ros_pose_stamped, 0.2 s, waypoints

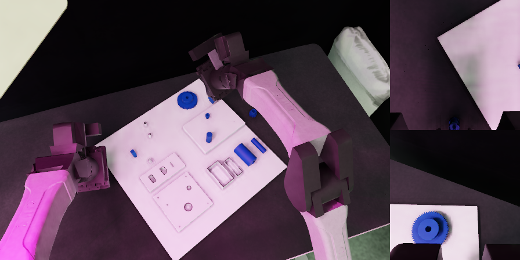R 595 -190 60, 61 24 -75, 37 -93 0, 9. L 439 170 24, 37 -7 -93, -17 -99 0, 33. Camera 144 8 757, 45 -15 -88, -31 -95 0
right_pose: {position: {x: 0.5945, y: -0.1897, z: 0.0604}, orientation: {x: -0.920, y: -0.175, z: -0.346, w: 0.065}}
right_gripper: {position: 0.0089}
left_pose: {position: {x: 0.4388, y: 0.1702, z: 0.0243}, orientation: {x: 0.978, y: -0.083, z: 0.190, w: 0.018}}
left_gripper: {position: 0.0326}

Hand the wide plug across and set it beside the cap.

right_pose: {position: {x: 0.5461, y: -0.1532, z: 0.1069}, orientation: {x: -0.923, y: -0.062, z: -0.380, w: 0.021}}
right_gripper: {position: 0.0000}
left_pose: {position: {x: 0.4091, y: 0.1412, z: 0.1020}, orientation: {x: 0.945, y: -0.129, z: 0.292, w: 0.066}}
left_gripper: {position: 0.0324}
